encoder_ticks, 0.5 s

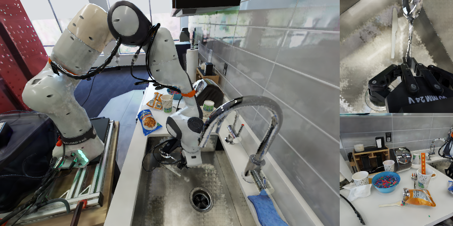R joints 8 46 -16 -125 61 153 -15, 448 -81 63, -6 22 -97, 75 65 10, 19. Camera 301 -528 715, 15 82 -55, 98 -21 -4
2141,2573,1862,627,2747,3788,1872,19

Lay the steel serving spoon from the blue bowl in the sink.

2112,2653,1893,702,2779,3806,1851,0
